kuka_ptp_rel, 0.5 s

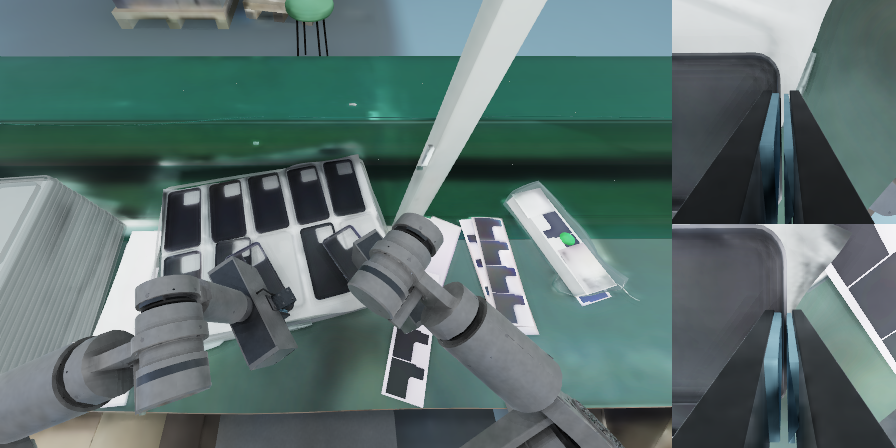R joints 151 -105 41 56 35 -107 -72, 450 -175 90, 2 -2 -100, -84 -55 -1, 2. L joints -129 -113 154 -72 -24 96 -15, 413 20 98, 11 -18 -98, -84 -55 0, 2. Camera 316 -82 625, 48 0 -87, 0 -100 1

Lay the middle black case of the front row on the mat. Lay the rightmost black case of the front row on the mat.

R: PTP_REL {A1 -5.85, A2 5.85, A3 -7.66, A4 21.30, A5 7.34, A6 -4.84, A7 -20.57}
R: GRIP(0.0)
L: PTP_REL {A1 11.62, A2 -2.82, A3 5.07, A4 -12.81, A5 16.01, A6 15.38, A7 -40.06}
L: GRIP(0.0)
